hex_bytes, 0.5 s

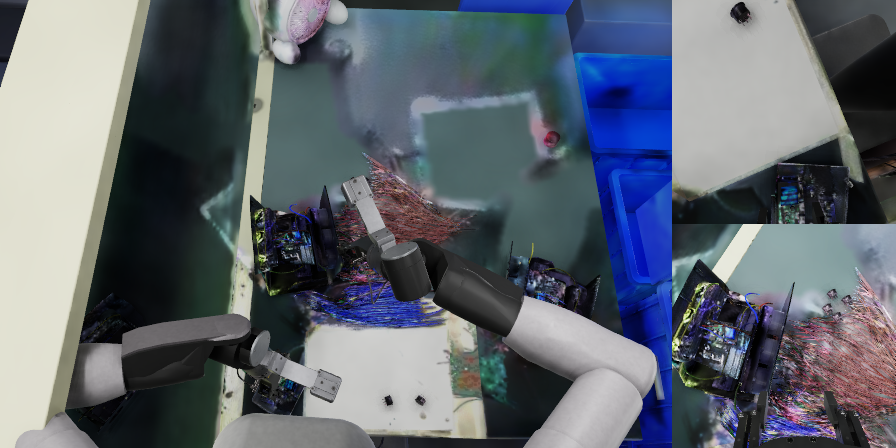R 61 1015 412, -23 83 51, 92 1 40, 53. L -89 1145 164, 18 98 -7, -37 1 -93, 44. Camera 1195, 2 92 40, 100 -2 0

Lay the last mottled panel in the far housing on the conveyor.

8008008008008008003BD8058008A380080080070E
